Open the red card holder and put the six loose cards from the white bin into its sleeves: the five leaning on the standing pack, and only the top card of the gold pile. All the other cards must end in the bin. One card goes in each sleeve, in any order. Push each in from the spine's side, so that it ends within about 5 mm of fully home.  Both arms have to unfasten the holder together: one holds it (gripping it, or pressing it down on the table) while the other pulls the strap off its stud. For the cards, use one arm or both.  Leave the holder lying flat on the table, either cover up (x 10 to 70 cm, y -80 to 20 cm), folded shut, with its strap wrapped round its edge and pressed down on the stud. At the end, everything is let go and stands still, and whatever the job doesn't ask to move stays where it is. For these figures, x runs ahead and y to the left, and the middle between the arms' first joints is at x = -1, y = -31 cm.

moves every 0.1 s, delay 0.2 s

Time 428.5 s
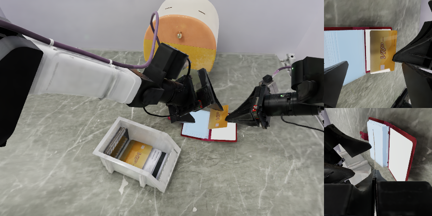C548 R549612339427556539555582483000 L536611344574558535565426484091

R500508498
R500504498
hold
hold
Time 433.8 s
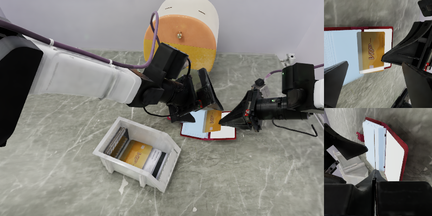C548 R546616340426555539555583487000 L536611344574557535565426484091

R501503499
R501503499
R501503499
R502503499
R501503499
R501502499
R500503499500500501500
R498503500500500503500
R496503500501500505500
R495503500501500507500 L500500500
R494502501502500508500
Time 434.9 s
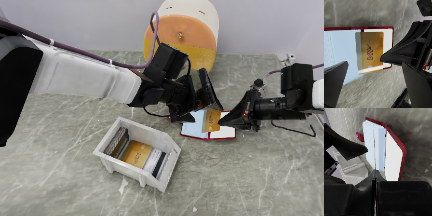C548 R545617340425554539554584488000 L536611344574557535565426484091

R493501501501500508500
R493499501502500509500
R492498501502500509500
R491498501502500509500 L499500500
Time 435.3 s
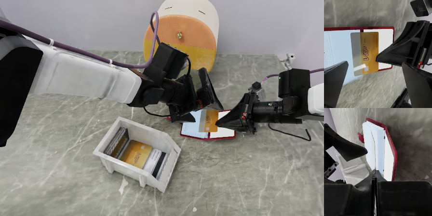C548 R543618340423549540549587488001 L536611344574557535565425484091

R490497502502500508500 L499498500501499500500
R489497502502499508500
R488497503502499508500
R488497503502499508500
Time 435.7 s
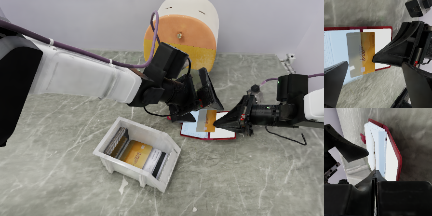C548 R542619341420544542543590489001 L536611344575557535565425484091

R487496502503499508500
R488496502503499508500
R488496502503499507500
R491495502502499506500
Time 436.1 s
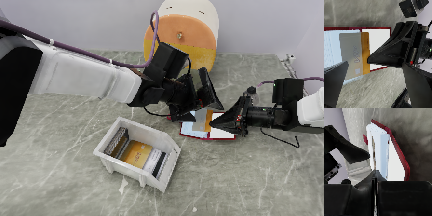C548 R539620342418538543538592490001 L536611344574557535565425484091

R494494501501499504500
R497494500501499503500
R497494500501498503500
R497494500501498503500
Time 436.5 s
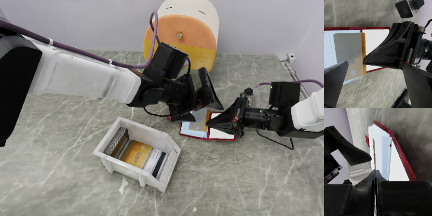C548 R537620342417536543535593491001 L536611344574556536565425484091

R497494500501498503500
R497494500501498502500
R497494500
R497494500
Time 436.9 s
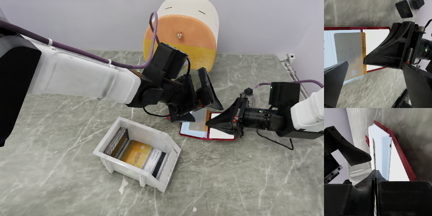C548 R537620342417535543535593491001 L535611344574557536565426484091

R498494500
R498494500
R498495500
R498495500
R498495500
R498495500
R498495500
R499495500
R499496500
R499496500
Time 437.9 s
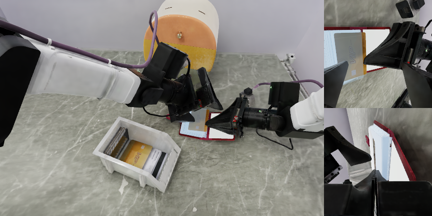C548 R537620342417535543535593491001 L535611344574557536565426484091

R500496500
R499496500
R500496500
R500496500
R500496500
R500497500
R500497500
R500497500
R500497500
R500497500
R500498500
R500498500
R500498500
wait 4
L501495500
R500498501 L501490501501500499500
R500498501 L500486501502500498500
L499481502503499498500
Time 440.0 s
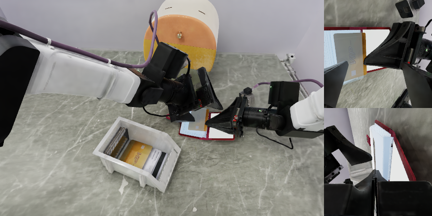C548 R537620342416535542534594491001 L535610344574557536565426484091

L492482504502498498500
R502502503 L485482506502497499500
R503503504499502498500 L480484509501495499500
R503503504499502498500 L478486512501495499500
